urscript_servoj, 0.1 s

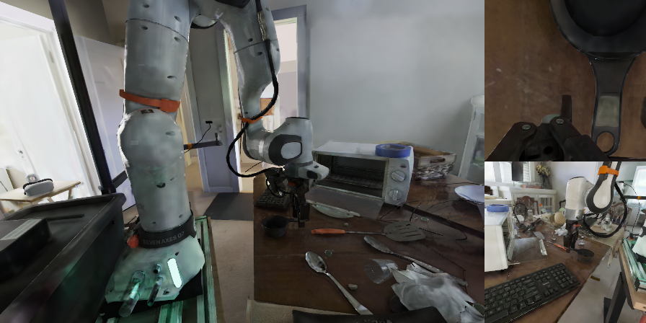R joints 14 15 0 -154 -2 170 26, 389 102 36, -1 0 -100, 17 99 0, 58. Camera 101 -444 431, 19 94 -27, 97 -22 -9
servoj([0.2509, 0.2617, -0.0045, -2.6858, -0.0385, 2.9585, 0.4523])
rq_move(87)

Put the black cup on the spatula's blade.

servoj([0.2579, 0.2713, -0.0141, -2.6827, -0.0465, 2.9716, 0.4595])
